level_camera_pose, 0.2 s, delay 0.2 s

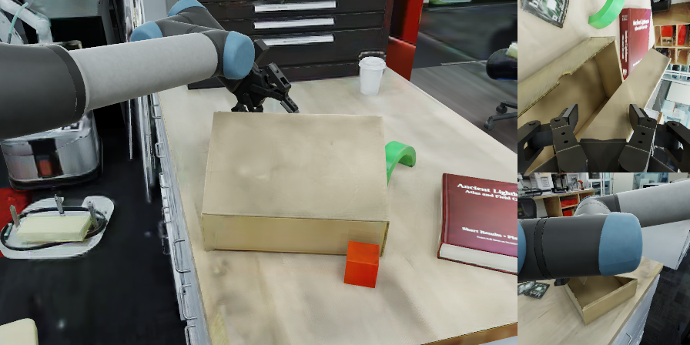R 45 405 844, 67 59 -45, 54 -80 -26, 60. Camera 574, 0 53 85, 100 0 0
R511601461567559455554420474060

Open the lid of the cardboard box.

R511594456567559455553420474060
